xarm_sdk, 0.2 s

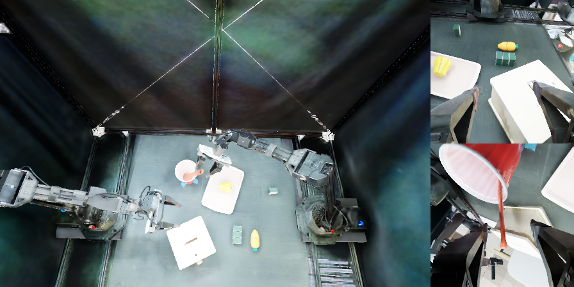R 162 47 151, -46 52 -72, -17 -85 -50, 49. L -21 126 195, -9 -93 -35, -99 4 15, 65. Camera -163 7 1121, 43 -1 -90, 1 -100 2
right.set_servo_cartesian([162.1, 46.7, 150.6, -145.0, 28.7, 7.1])
right.set_gripper_position(638)
left.set_servo_cartesian([-20.6, 125.9, 195.4, 156.6, -67.6, -70.5])
left.set_gripper_position(850)

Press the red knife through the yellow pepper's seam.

right.set_servo_cartesian([170.6, 54.7, 152.2, -144.2, 30.7, 5.5])
right.set_gripper_position(438)
left.set_servo_cartesian([-20.7, 125.8, 195.4, 156.6, -67.7, -70.5])
